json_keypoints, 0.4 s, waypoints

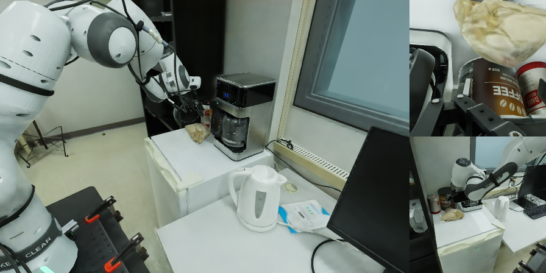R 747 253 156, 48 -3 -88, 8 100 1, 78. Camera 110 -490 576, 59 64 -50, 74 -68 0
{"arm": {"points": [689.3, 256.4, 261.4, 742.7, 204.3, 155.6, 750.9, 301.7, 156.9]}}

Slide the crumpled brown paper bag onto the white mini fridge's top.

{"arm": {"points": [702.3, 271.9, 253.6, 749.1, 215.8, 144.3, 756.0, 323.1, 145.0]}}
